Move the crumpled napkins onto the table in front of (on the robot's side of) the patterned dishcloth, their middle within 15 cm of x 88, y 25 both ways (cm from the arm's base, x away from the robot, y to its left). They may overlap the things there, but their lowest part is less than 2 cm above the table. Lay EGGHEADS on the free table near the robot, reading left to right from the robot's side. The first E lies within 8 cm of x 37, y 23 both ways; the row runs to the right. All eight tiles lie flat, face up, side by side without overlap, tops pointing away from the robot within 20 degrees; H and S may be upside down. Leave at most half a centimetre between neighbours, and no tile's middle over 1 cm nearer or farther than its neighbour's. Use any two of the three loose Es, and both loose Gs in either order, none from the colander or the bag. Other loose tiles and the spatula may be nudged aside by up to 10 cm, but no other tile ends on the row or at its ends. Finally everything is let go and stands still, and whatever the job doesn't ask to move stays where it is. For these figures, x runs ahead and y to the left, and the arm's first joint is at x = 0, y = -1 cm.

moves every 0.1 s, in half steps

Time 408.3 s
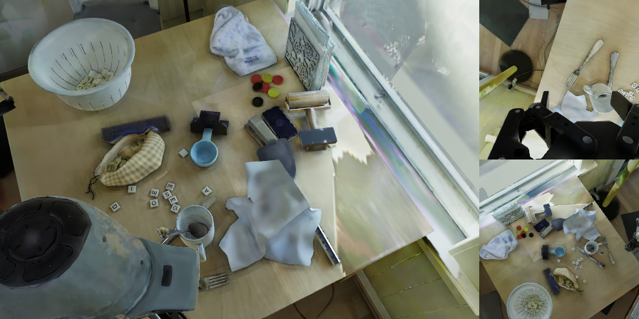C563 R473654266510600500430507571088e378548197

R511502509502500500460
R520504518504502498460
R545516537506502497460
R563526554508502497460
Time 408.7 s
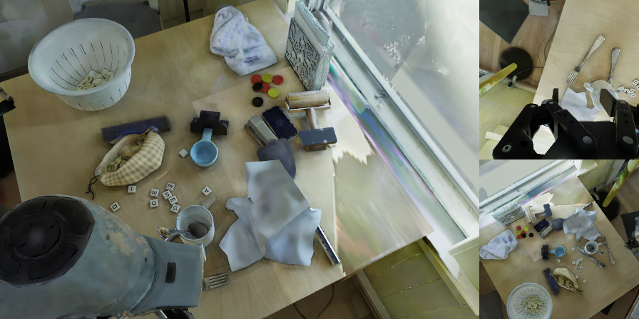C563 R475654268512599501429507571058e380547200

R584540570508504499471
R597554582508504499481
R604564587508504501492
R609570591508504501500
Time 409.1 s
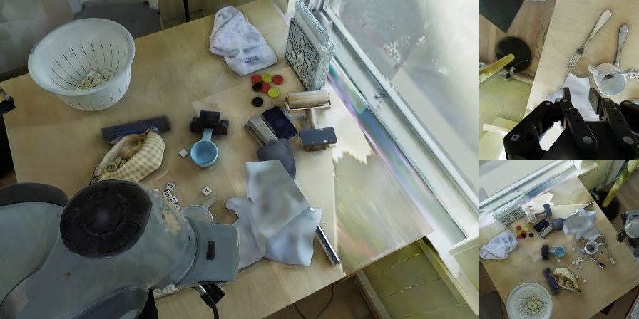C563 R487661278514599505431506572034e393545210

R609574591506504501500
R611574591506502499500
R610576589506500499500
R610576589508500499500
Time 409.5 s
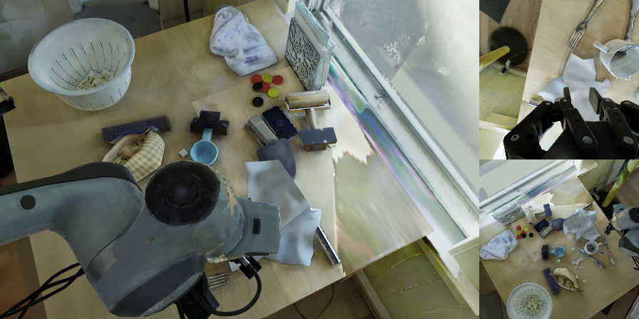C563 R501671290514599508432504574034e409548225

R608580585508500497500
R606584583508500497500
R592584573508500497500
R579584564508500497500
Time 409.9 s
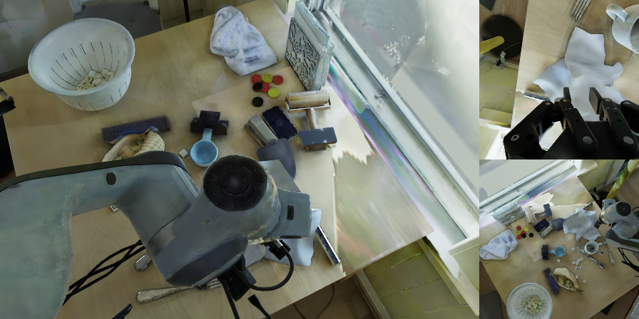C563 R513681300516598511433502575034e422555236

R557574549508498497500
R539564535508498497500
R525546521508500497500
R518528512508500497500
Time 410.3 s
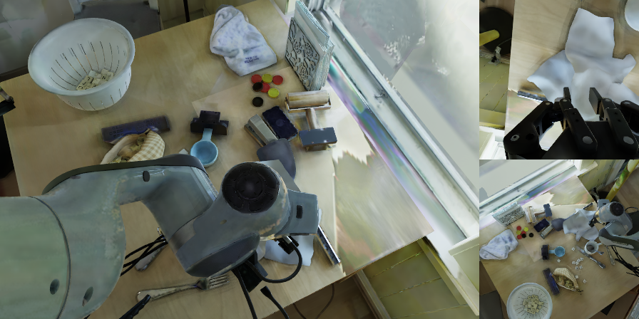C563 R519692305517598513434501575034e430562243

R511512507506498497500
R509502505
R507498505
R505496505
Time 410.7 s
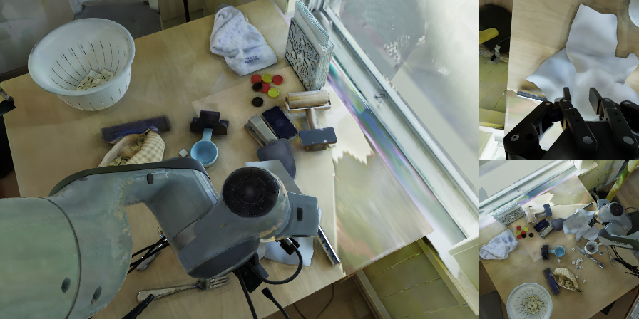C563 R520694306518597514434501575034e431563244

R504498503
R504498503
R502498502
hold
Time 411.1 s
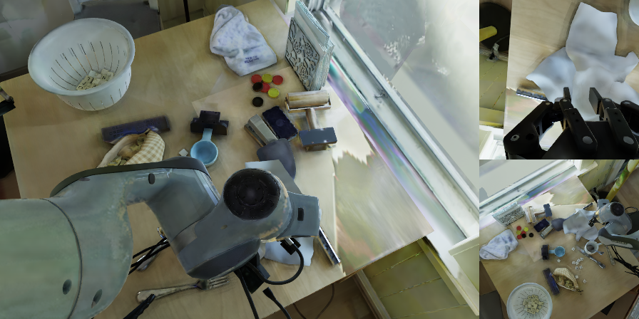C563 R520694306518597516433501575034e431563244

hold
hold
hold
R500524502
R500544502
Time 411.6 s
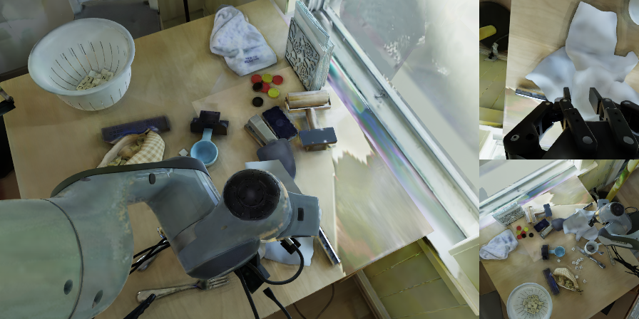C563 R520695306518597516433500574034e432563244

R502560500500502500500
R502550500
R504546501
R504536503
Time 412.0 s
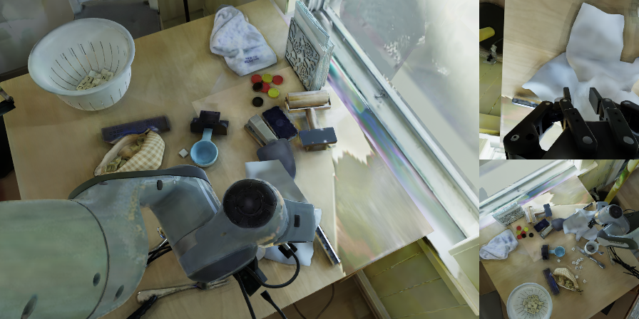C563 R520702306518597516434500575034e435567246

R504530503
R504526503
R504524501
R502522502
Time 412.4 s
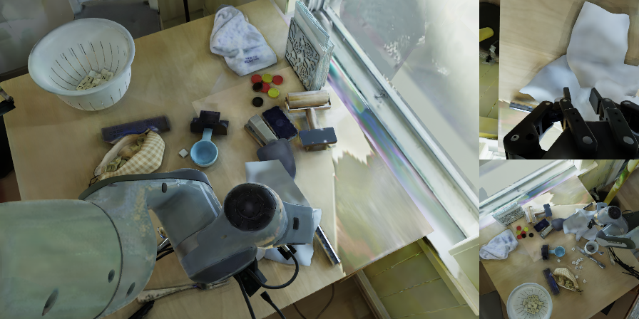C563 R520706306518597516434500575034e437569248

R502522502
R502522504
R502518504
R502512504
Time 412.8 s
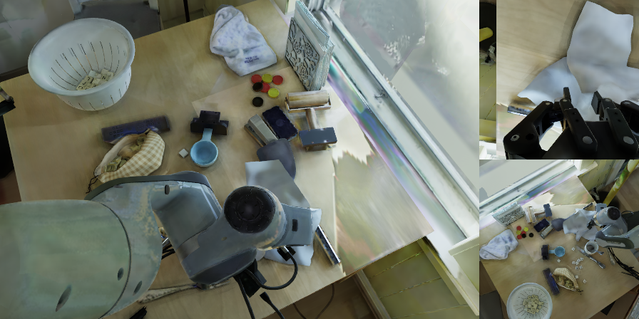C563 R520709306518597516434500575034e438570249

R502506502
hold
hold
hold
R500502500500502500466
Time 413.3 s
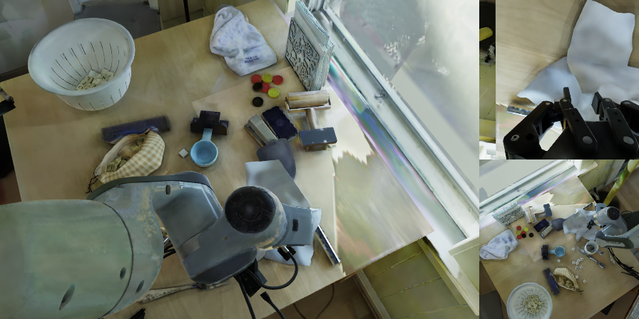C563 R521709306519597516434500575032e438571249

R500502500500502500466
R500502500500502500470
R500500500500500500480
R500500500500500500491
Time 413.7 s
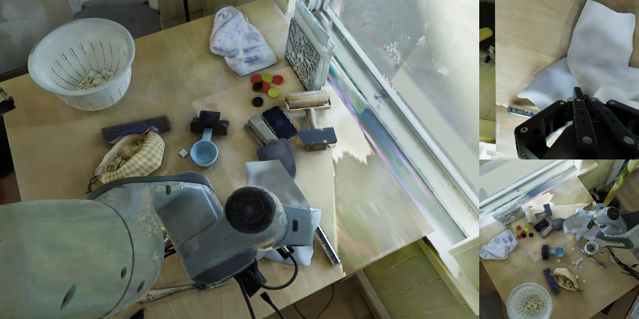C563 R521709306519597516434500575003e438571249

hold
hold
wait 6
R506486501
R512472502
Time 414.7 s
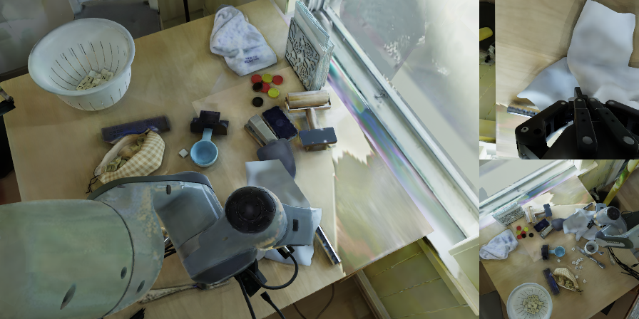C563 R521709306519597516434500575002e438571249

R518440502
R520414499
R520380495
R517356492
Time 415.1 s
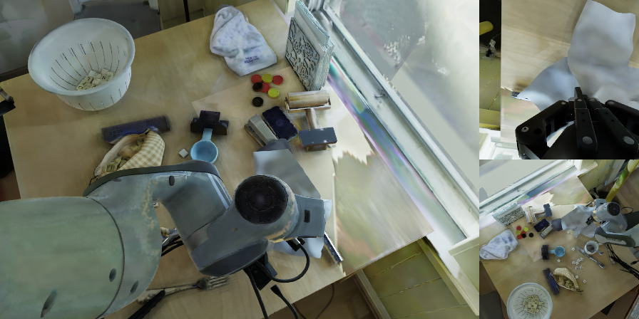C563 R526699309520596518434499575001e436568247

R495352511496494502499
R473358528494490503499
R441392570494484503499
R419424607494484501499
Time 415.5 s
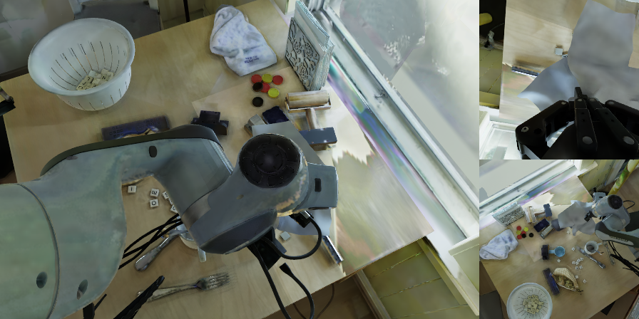C563 R524679317519596520430498572001e429562244

R406458633494484501499
R406478645494484501499
R412492646494486501499
R422500645494486499499
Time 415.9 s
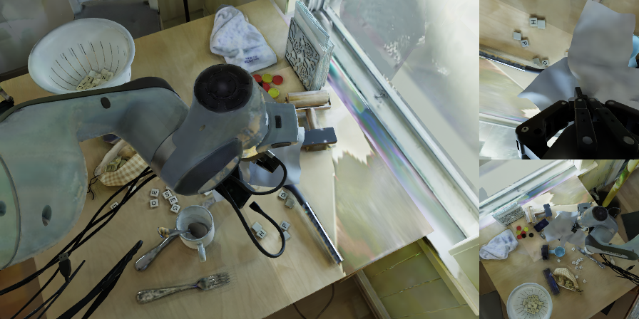C563 R508674341516596523423497564001e425562249

R428508646494486499499
R430512648494486497499
R433514652494488497499
R433516654494488497499
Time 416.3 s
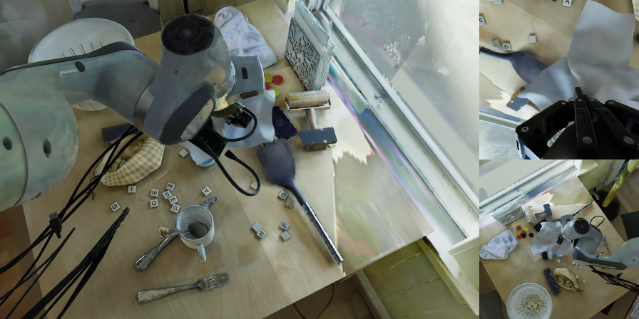C563 R495675365514596525418497557001e424568259

R435518656494488497499
R438520657494486497499
R438526659494486497499
R440532661493488495499
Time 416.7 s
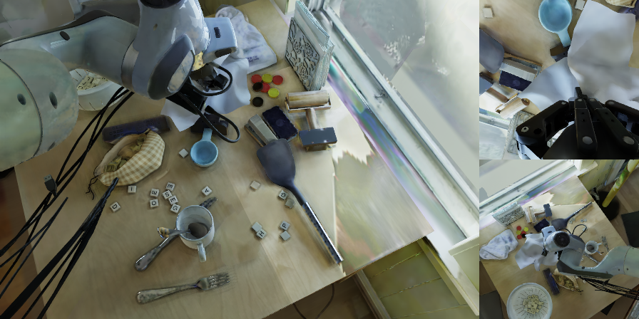C563 R481677388511596526413497549001e423579270

R445542652495488495499
R452550645495488495499
R468570613495492495499
R485586587495496493499
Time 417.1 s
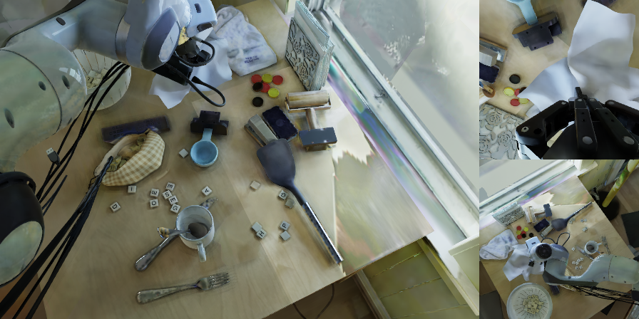C563 R471684408509596527409496542001e422596282

R503596552495500493499
R512594529497502492499
R514584512497504492499
R513570508497504492499
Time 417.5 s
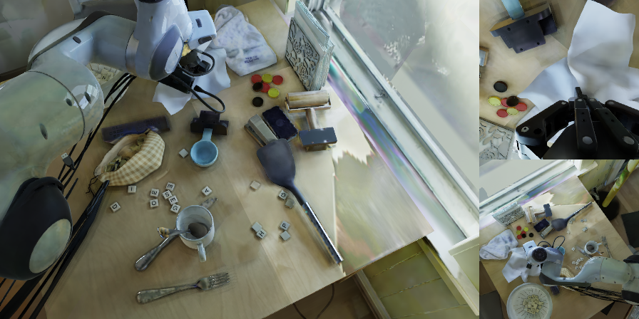C563 R470699412508596526409497541001e422610286

R513554506497504492499
R511546507499502492499
R511536505499502492499
R511528505499502492499
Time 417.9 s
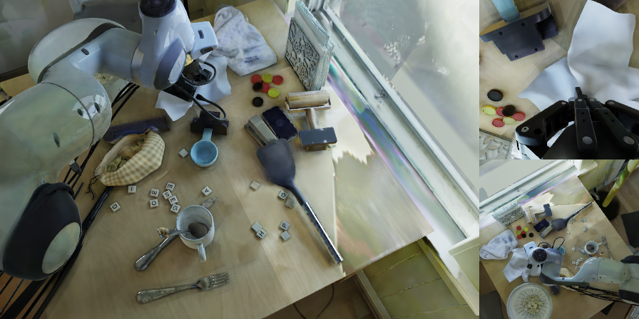C563 R471706412508596526409496542001e423616287

R508520503497502492499
R508516501497502492499
R508512499497502492499
R506510497497502492499
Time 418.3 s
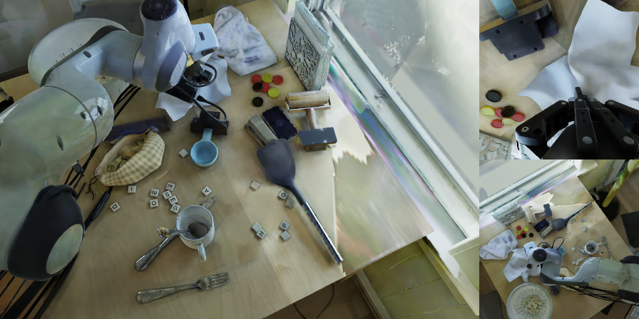C563 R471708413509596527409496542001e423618288

R506508497497502492499
R506508497497502492499
R506508497495502493499
R504508498497502494499
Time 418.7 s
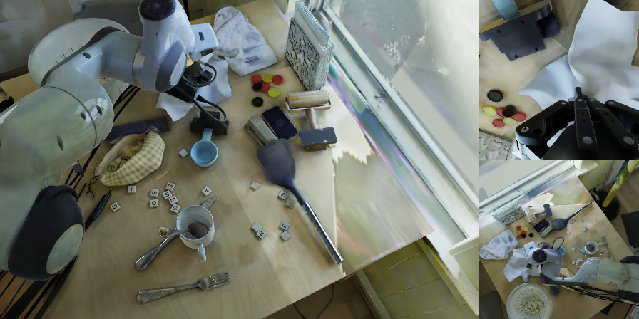C563 R471708413510596526409498542001e423619288

R502506498
R502504498
R502504498
R502504498
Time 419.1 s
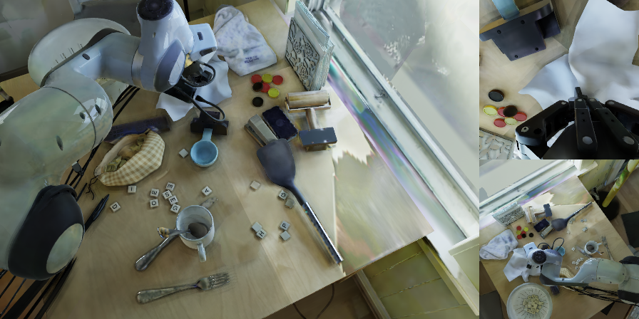C563 R472708413512596526410499543001e422619288

hold
hold
hold
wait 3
R500500498498500500528
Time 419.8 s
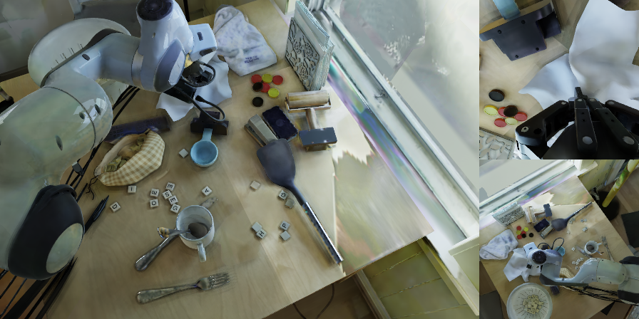C563 R472709413512596526410500543001e422620288

R500500498498500500528
R500500498498500500524
R498492502500500500514
R497486504
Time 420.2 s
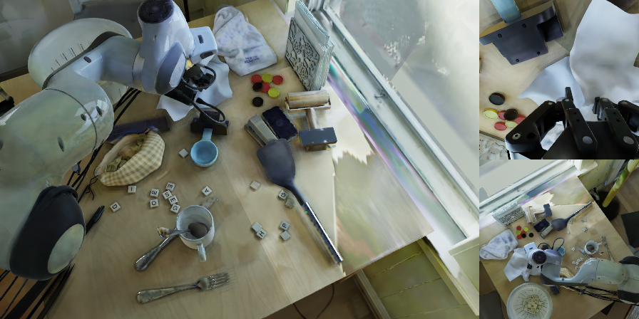C563 R472710412512596525410500543029e422620288

R497486504
R498490500
R498494498
R499496496
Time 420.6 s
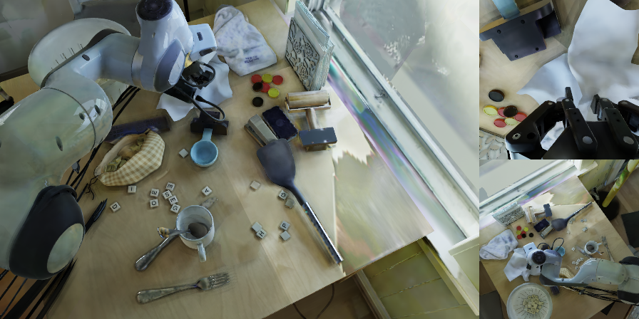C563 R472709413512596525410500543029e422620288

R499498496
R499498496
R499498496
R499480496
R499462496
R499434496
R497416494
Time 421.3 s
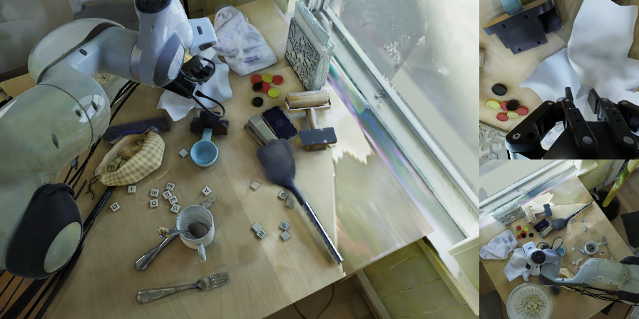C563 R472703414513596526410500543029e422617288

R492420473492490503500
R488432451487480506500
R480462410479468509500
R474486378477458511500
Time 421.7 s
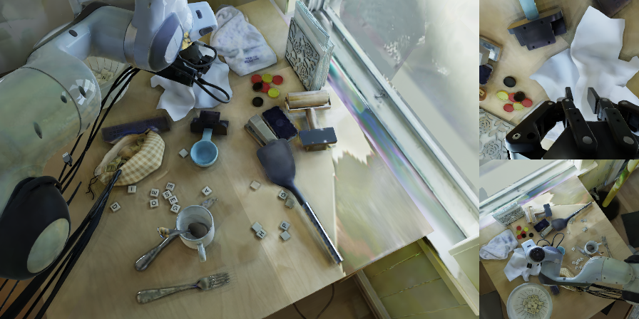C563 R472693408510597520407502536029e423607285

R467506353473454512500
R459516340473452512500
R452520335473452510500
R450520335473452508500
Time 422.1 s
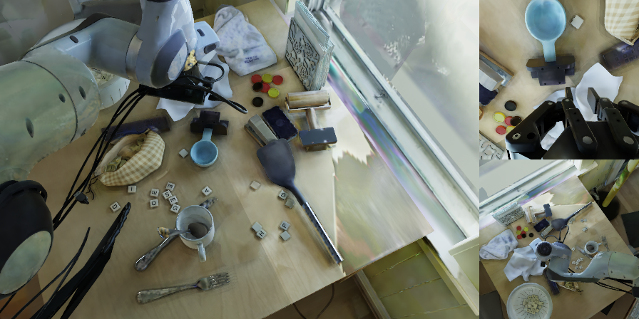C563 R471696390503600509402501519029e425594279

R451522337474450505500
R453522339474450503500
R455524342476450503500
R458526346478452501500
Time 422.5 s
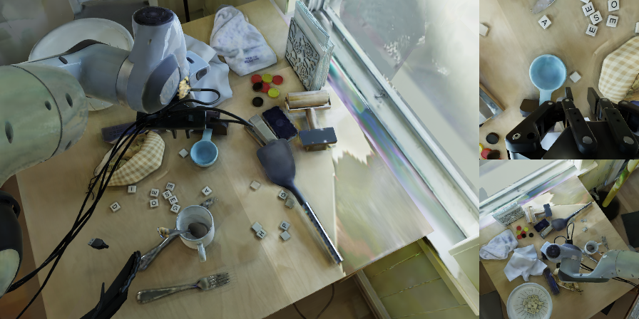C563 R466702364501600492400501494029e424581272

R459530352478452499500
R461532358480452499500
R466534379481450496500
R473536399483450496500
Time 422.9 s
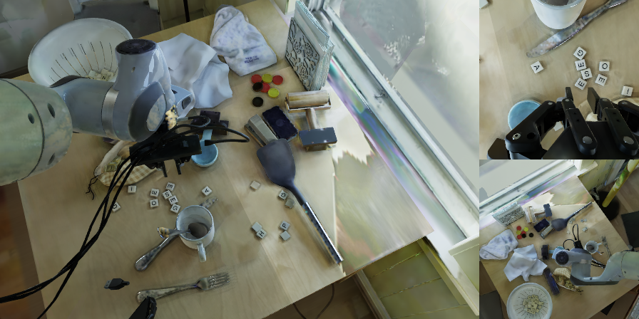C563 R462707345505598478403500476029e422575267

R481536432487454496500
R487538459489458495500
R492530487496470497500
R495522505502478498500
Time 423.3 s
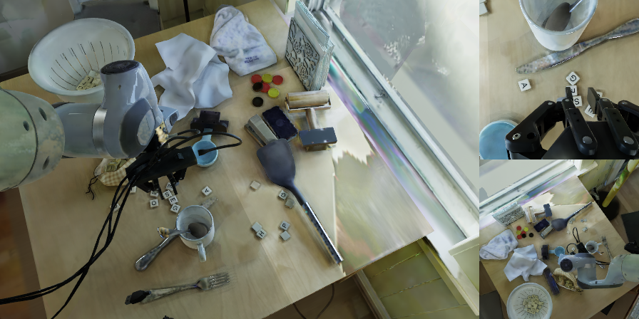C563 R459713332512594470409499459029e421573267

R498516516506484499500
R501512522506488501500
R501510522506490501500
R501508524506492501500
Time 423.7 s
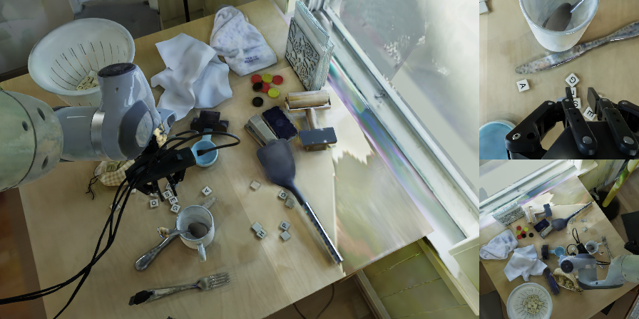C563 R459713332514594469410499457029e421573267

R499508524506492501500
R499508524506492501500
R499508520506492501500
R500508514504496501500
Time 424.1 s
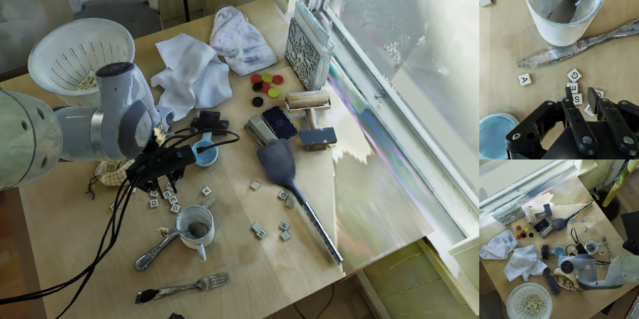C563 R459714334514595472411500454029e420573267

R501506508
R502504504
hold
hold
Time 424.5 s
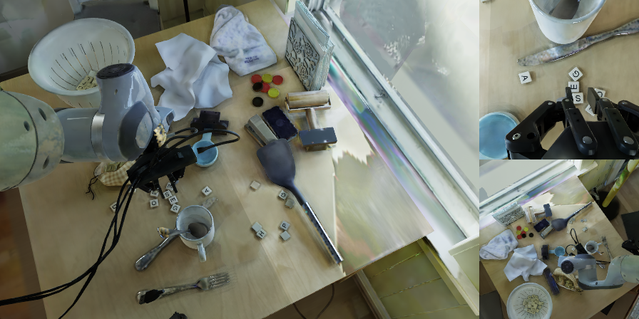C563 R459715334514595473412500453029e421574267

hold
hold
hold
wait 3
R503516494
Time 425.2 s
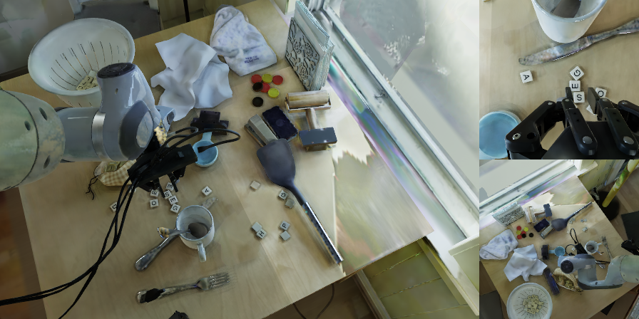C563 R459715335514595473412500453029e421574268

R507528491
R509536489
R509538491
R509534493
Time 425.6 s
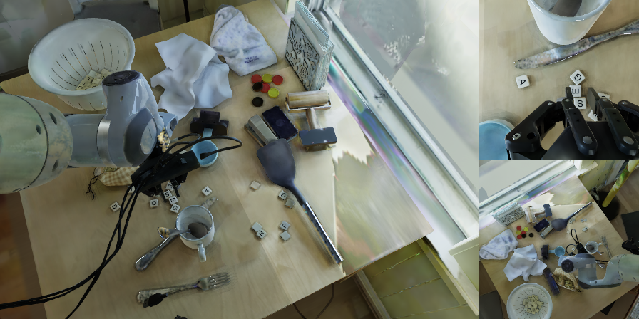C563 R460719333513595472411499454029e422576269

R510526497
R510520497
R510514499
R508514499
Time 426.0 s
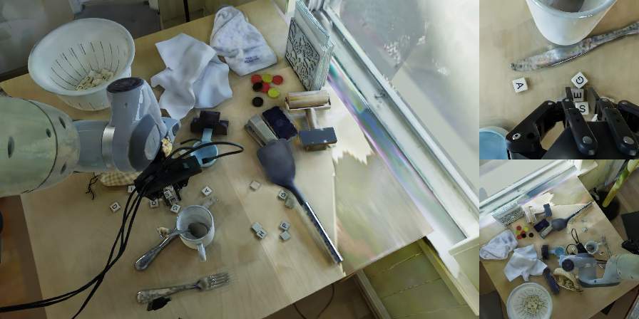C563 R460723332513595472411498454029e423578270

R508516499
R508514499
R506510499
R506506499
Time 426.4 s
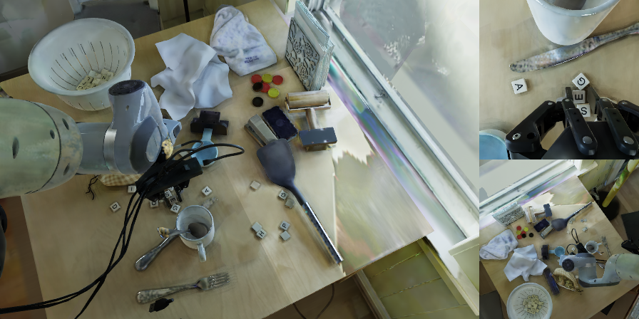C563 R461724332513595472411498454029e423579270

R506506499
R506506499
R506506499
R504506499
R502506498
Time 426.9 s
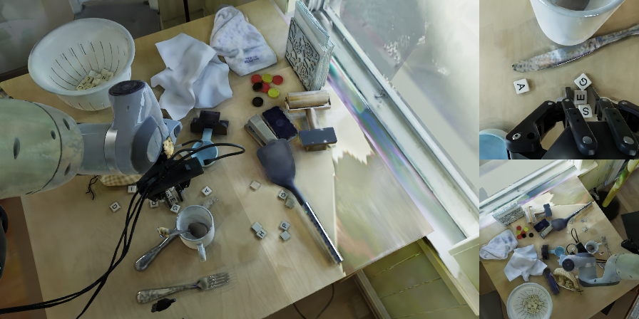C563 R462724332514595473412499453029e423579270

R500506498
R500506498
R500506498
R500506498
R500506498
R498506498
R498502498
R498500498
R498500496500502500477
R498500496500502500477
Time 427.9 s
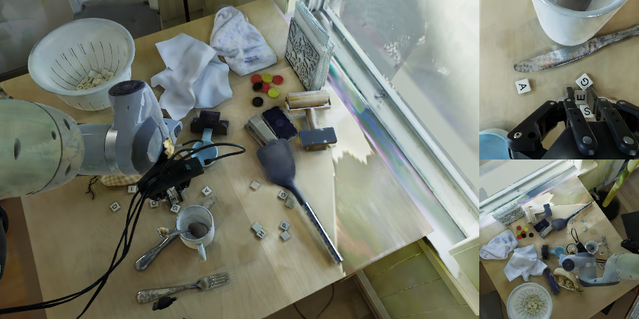C563 R462724332514595473412500453021e423579270

R496500497500502500481
R496500497500502500489
R496500497500502500489
R496500497500502500489
R496500497
R496500497
R496500497
R496500497
R496490499
R496480499
R496462499
R496444499
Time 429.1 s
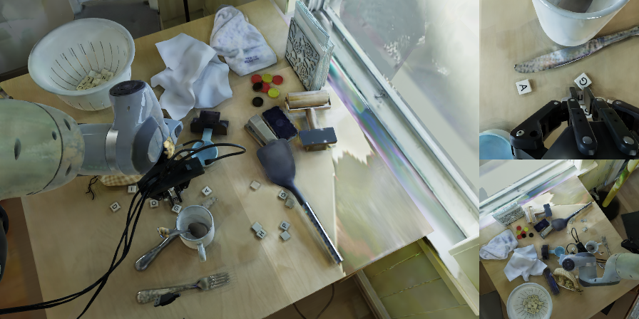C563 R462723332514595473411500453017e423578270

R465432494500494500490
R432422487498488500490
R388430472496482501490
R360440460496478501490
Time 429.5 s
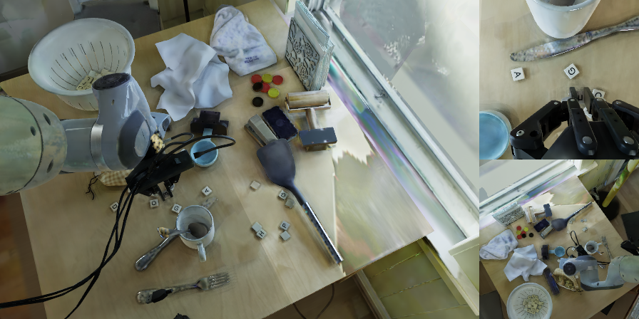C563 R454718334515596475414500449017e420574268

R345454452496478499490
R340462450498478498490
R344470450500480498490
R350474451499480496490
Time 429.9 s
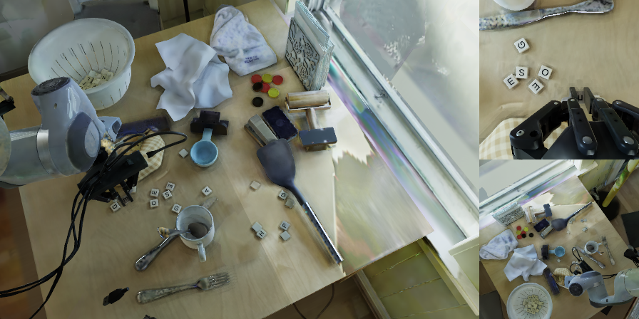C563 R433717330517595475420498440017e413568266

R367478455501480496490
R382480459501480496490
R405484466502480498490
R421486470502480498490
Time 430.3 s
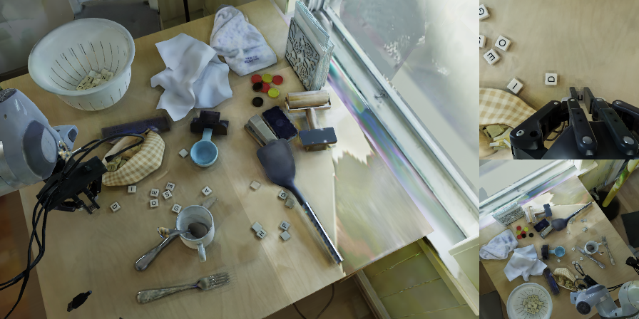C563 R413718325519595477427498432017e406565265

R443490477501480496490
R457494479501480496490
R474498485501484496490
R484502488502490498490
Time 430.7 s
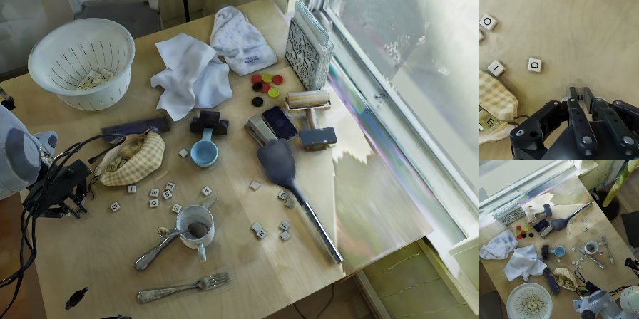C563 R405721323522595480435499424017e403565265

R493502493
R497504494
R499504496
R502504498
